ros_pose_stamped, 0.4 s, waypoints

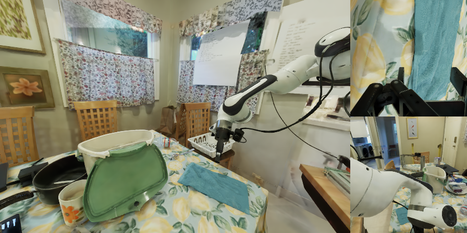R 506 -162 58, 0 66 -75, 0 75 66, 63. Camera 495 430 436, 39 -88 -27, -91 -41 4
pose: {position: {x: 0.5057, y: -0.1623, z: 0.0580}, orientation: {x: 0.002, y: 0.936, z: 0.351, w: 0.001}}
gripper: {position: 0.0634}

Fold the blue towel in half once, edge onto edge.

pose: {position: {x: 0.4846, y: -0.1795, z: 0.1836}, orientation: {x: 0.009, y: 0.980, z: 0.200, w: -0.019}}
gripper: {position: 0.0836}
